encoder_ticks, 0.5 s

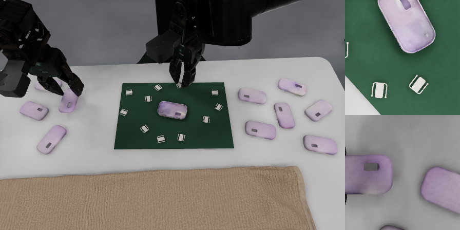R joints -39 -64 52 -97 -139 54 -68, 352 -326 36, 0 0 -100, -13 -99 0, 46. L joints -67 28 -89 -101 128 57 65, 320 15 31, 8 -9 -99, -70 -71 1, 19. Camera 715 -23 559, -47 1 -88, 4 100 -1
1608,1316,2640,945,464,2660,1270,46,1291,2368,1037,903,3506,2699,2791,19

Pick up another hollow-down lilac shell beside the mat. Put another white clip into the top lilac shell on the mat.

1607,1318,2640,943,462,2660,1269,39,1291,2356,1068,961,3581,2573,2869,14
